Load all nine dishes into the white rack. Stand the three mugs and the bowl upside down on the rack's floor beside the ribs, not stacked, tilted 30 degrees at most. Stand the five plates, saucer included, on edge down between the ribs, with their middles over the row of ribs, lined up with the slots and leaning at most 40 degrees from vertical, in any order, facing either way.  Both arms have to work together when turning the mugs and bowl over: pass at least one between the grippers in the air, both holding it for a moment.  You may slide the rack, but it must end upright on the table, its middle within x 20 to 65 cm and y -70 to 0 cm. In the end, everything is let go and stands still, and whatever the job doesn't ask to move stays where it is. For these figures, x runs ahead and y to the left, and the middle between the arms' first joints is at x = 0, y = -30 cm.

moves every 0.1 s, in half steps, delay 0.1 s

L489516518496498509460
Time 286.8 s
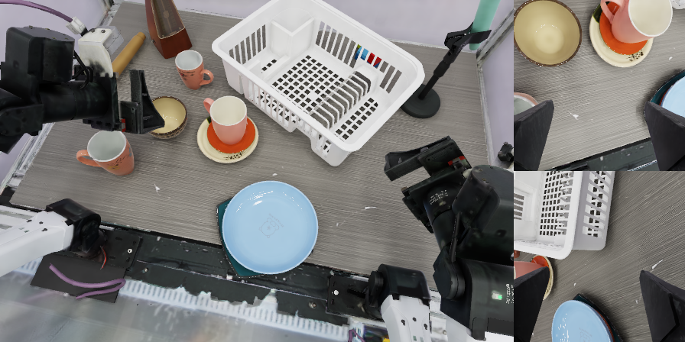C564 R567629313518549585567557453089 L448629342544567560590471466089

L479532539492494520460
L464550564481490526460
L453554583475486527485
L441554593474484525489
L437552596476486521500
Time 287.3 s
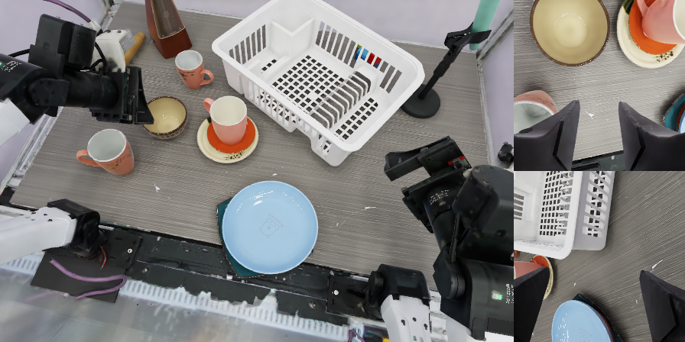C564 R567629313518549585567557453089 L441642352529583548595479479037

L442538587480484512500
L448524588483482505500
L462520579492482502500
L475522572498484498500
L488528543500492498500
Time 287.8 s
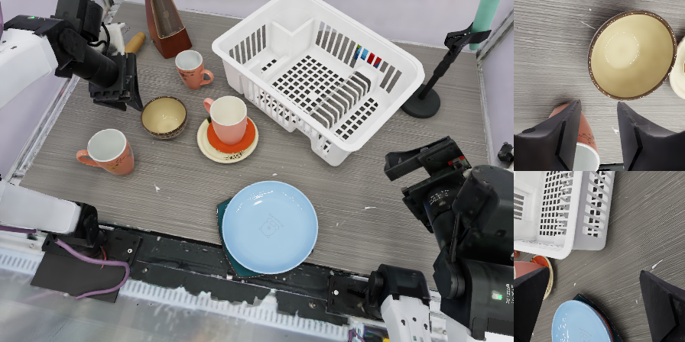C564 R567629313518549585567557453089 L431653366517592536598483496037

L497526525500496498500
L501510516
L502502510
L501502506
L501502504
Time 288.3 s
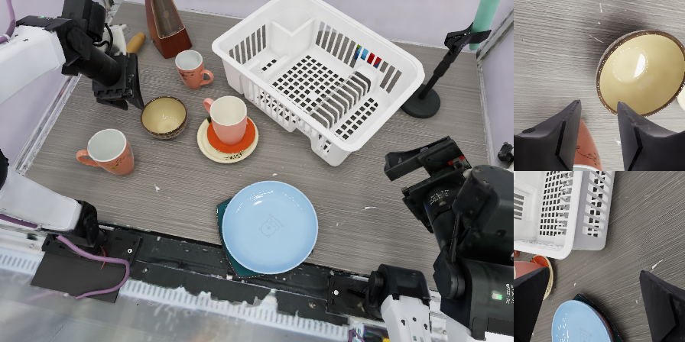C564 R567629313518549585567557453089 L430656369517592536599483497037

hold
hold
hold
hold
hold
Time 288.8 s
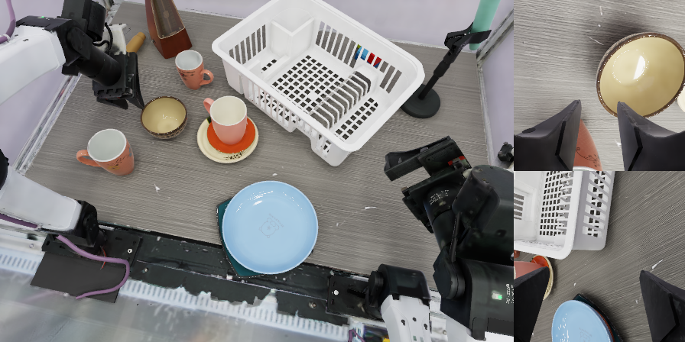C564 R567629313518549585567557453089 L430656369517592536599483498037

hold
hold
hold
hold
hold
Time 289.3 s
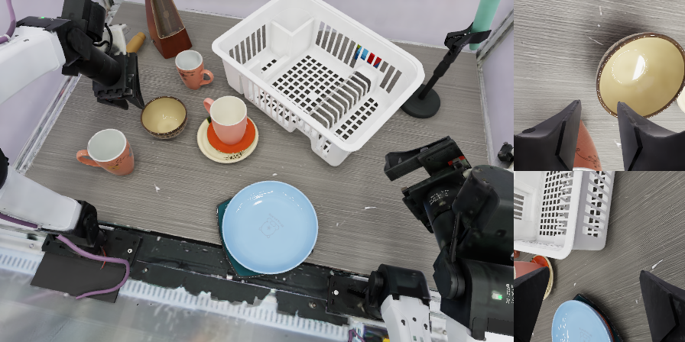C564 R567629313518549585567557453089 L430656369517592536598482497037

L506518511506498499500
L511534522512496498500
L514548518510496498500
L513550516508498498500
L512542508504500501500
L512536498500500502500
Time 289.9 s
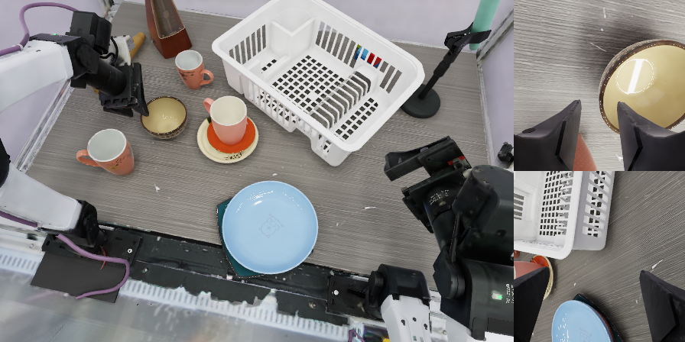C564 R567629313518549585567557453089 L431665369518591537598481499037

L510522498
L508508500
L505500505
L505496505
L503498504
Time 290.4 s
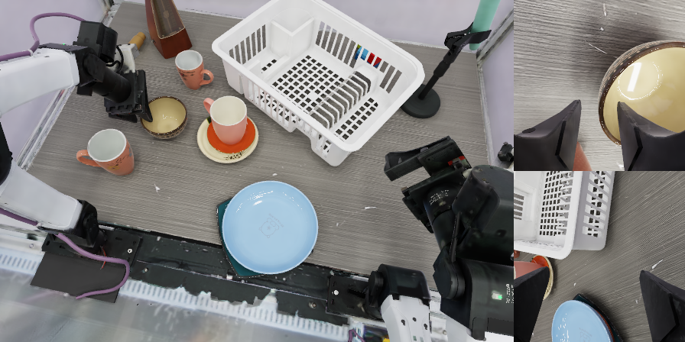C564 R567629313518549585567557453089 L432668369518591537598481499037

L503498504
L503498504
hold
hold
L496498503
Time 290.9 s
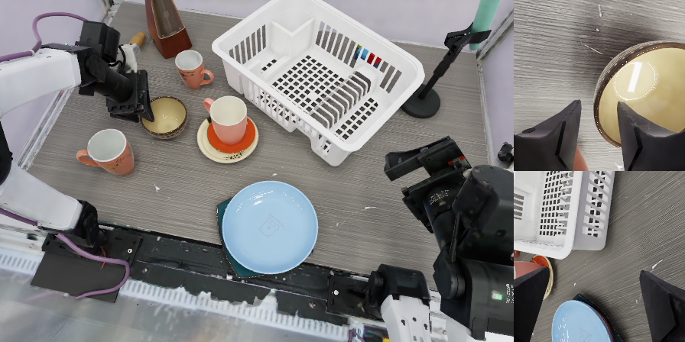C564 R567629313518549585567557453089 L433668369518591537598481499037

hold
hold
hold
hold
L500498502500502500464
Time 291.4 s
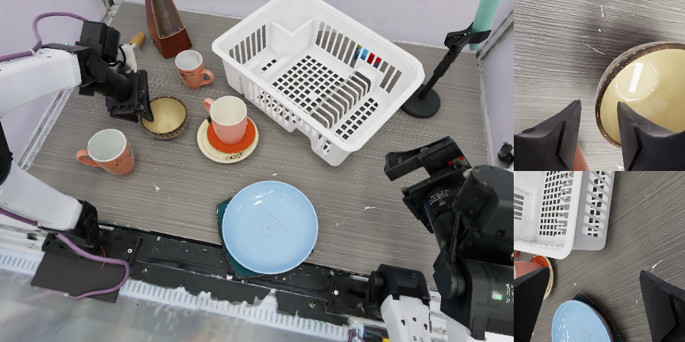C564 R567629313518549585567557453089 L432668369517591537598482499037

L500498502500502500464
L500498502500500500476
hold
hold
hold
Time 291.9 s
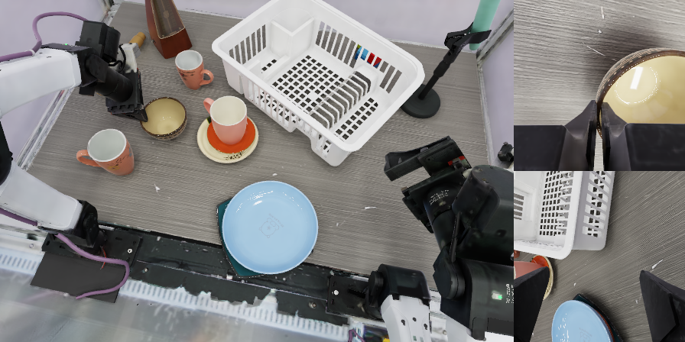C564 R567629313518549585567557453089 L432668369517591537598482499005

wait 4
R481472538511476486500 L497478482492502502496
R462446577523452471500 L495456466484502503496
R435434613530424453500 L497430464484504501496
R414424633538408444500 L502408471489504498496
R397424628545398436500 L517380472498514488496
R389422618552396433500 L529358470504522479496
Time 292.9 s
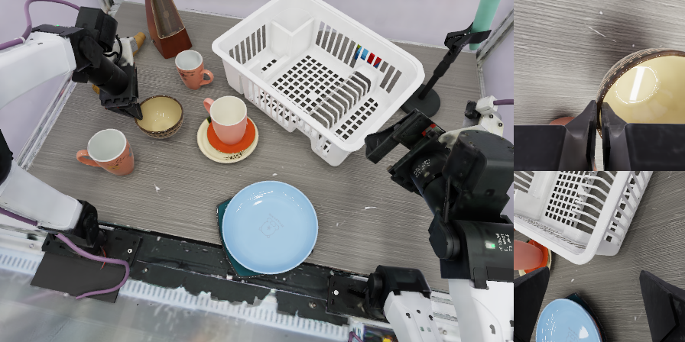C564 R557628329493547588589543484089 L431659366515595529599484501005

R384416596562396431500 L548352466509536474496
R382410582570398431500 L562356463515546473496
R382402564580402431500 L564382461511542475496
R380400554588406432500 L564402461508536480496
R381400548597412434500 L551420470507524482496
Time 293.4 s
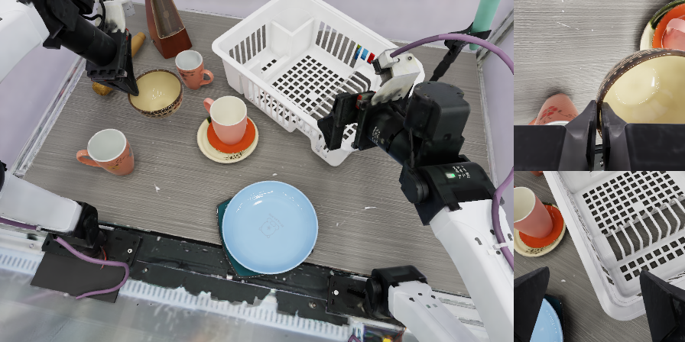C564 R536626344456537581589504546089 L439636364530590531595475481005

R383398547604414437500 L541430482511518486496
R385404549608420440500 L528450486509512486496
R383408549615422443500 L520466490508510488496
R379420540618424446500 L517474491506508489496
R378430532621426450500 L517474493508506488496
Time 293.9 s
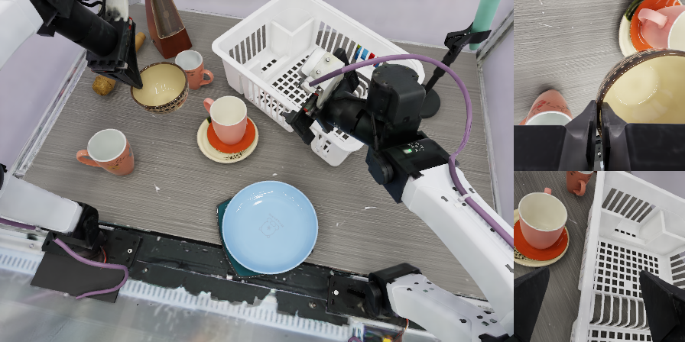C564 R516622352428524566549449571089 L442630363533589531593474476005

R376440514622426456500 L517474495508506488496
R373448498623426460500 L517474495508506488496
R373458476620428466500 L515476495508506490496
R374468460615428471500 L512480498507504493496
R382476452604434480500 L508486500505504495496
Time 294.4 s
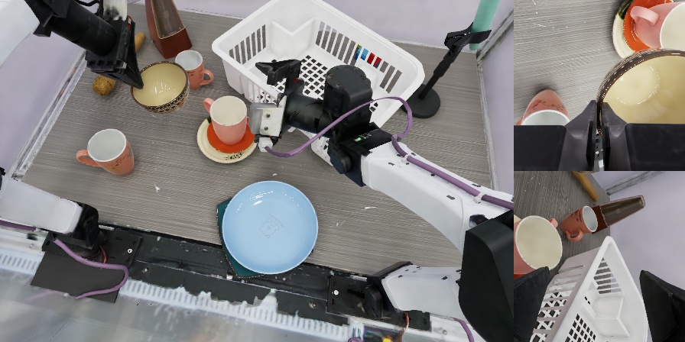C564 R494625353409516539502409541089 L444627361537587532592471473005

R392484448593438486500 L505496503
R404486458576450493500 L501502504
R412484466563456498500 L499504504
R426474488543470502500 L499504504
R441470501527480505500 L499504504
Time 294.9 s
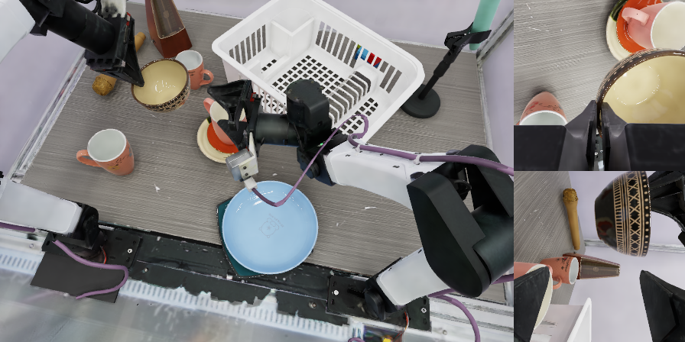C564 R477632347403516516485401506089 L444626361539586533591470471005

R462466505518488507500 L499504504
R478466500513492506500 L499504504
R485468495511492506500 L499504504
R486466493511492506500 L498504502
R486466493509492506500 L498506502
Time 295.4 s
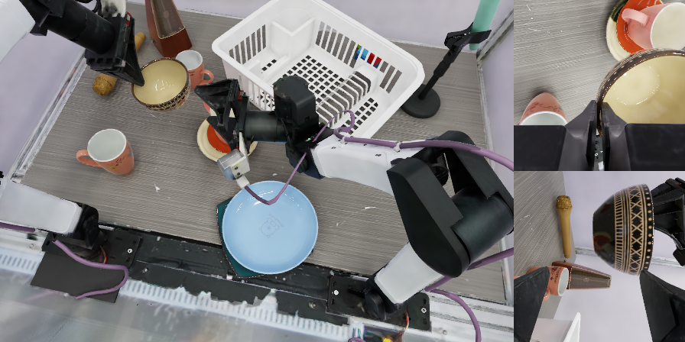C564 R474632348402515514485401502089 L445626362539586533591470471005

R486466493509494506500 L498506502
R489470494507494505500 L498506502
R493480495505496503500 L498506500
R497488496 L498504500
R502494500
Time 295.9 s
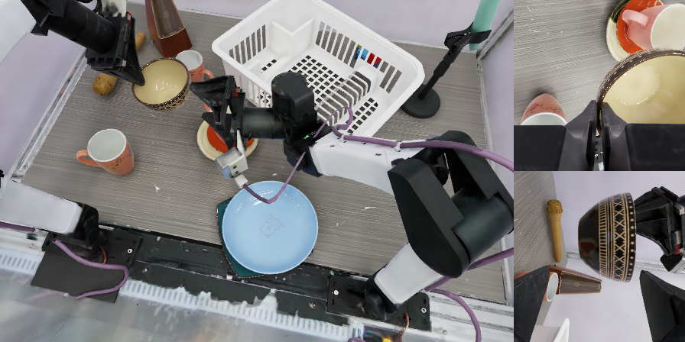C564 R472628348401512512487401498089 L445627362539586533591470471005

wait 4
R494496503501506496500
R489494504502510491500
R472492522503508493500
R457490539501506496500
R452500558500506498500
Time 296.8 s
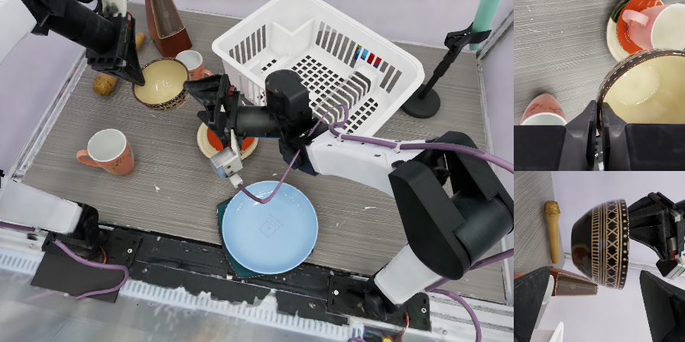C564 R468624348401512512487401494089 L445627362539586533591470471005

R448528569495506495500
R451552563488506490500
R450548559490506492500 L501500496
R455532550493504493500 L503500495
R460526545495504495500 L505500495
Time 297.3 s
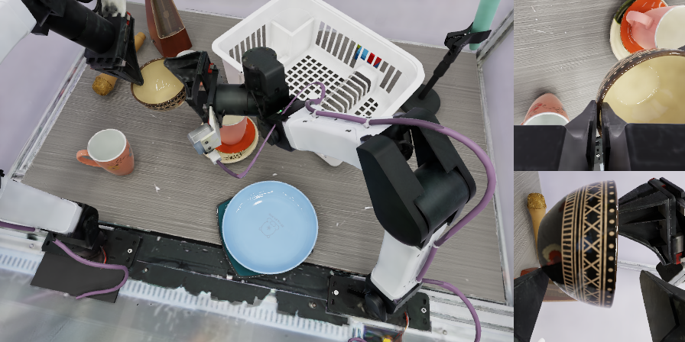C564 R458625360402512513487401494089 L444627363538586534592471472005

R469524539495504497500 L505500495
R474522534 L505500495
R482522524 L503500495
R489522516497504496500 L503500495
R494522509495504497500 L503500495
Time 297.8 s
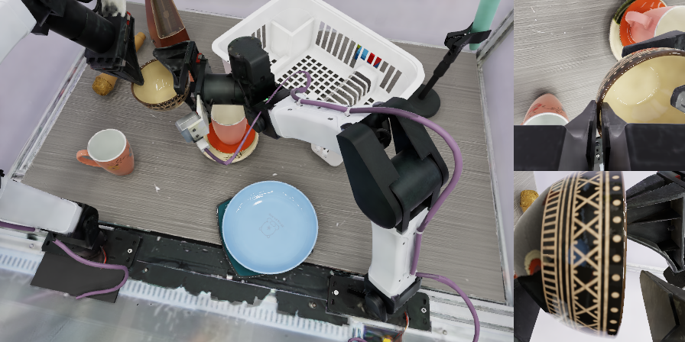C564 R454625364402512513487401494089 L444627362538586533591471472005

R496522509495504497500 L501500496
R496524509495504497500
R496522509495504497500
R496522509495504497500
R497520507
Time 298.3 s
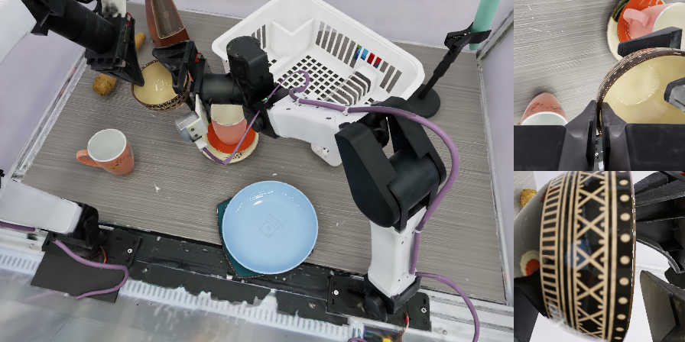C564 R454626365402513514486401495089 L444627362539586532591470472005

R498512502
R500504502
hold
hold
R502500500498500500460
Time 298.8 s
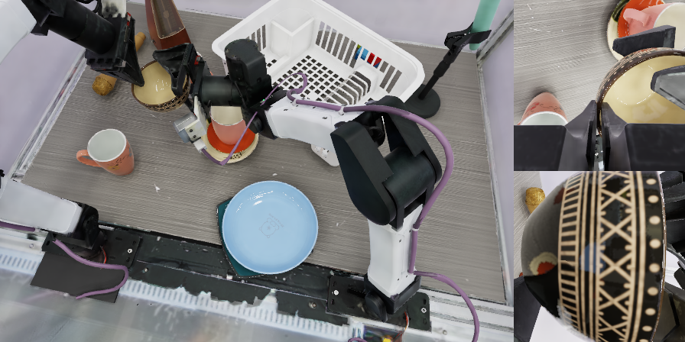C564 R453628366402514515486401496089 L444627362539586532591470472005

R502500498500500500460
R502500498500500500460
R500494498502498502460
R500494498502498502460
R500494498502498502460
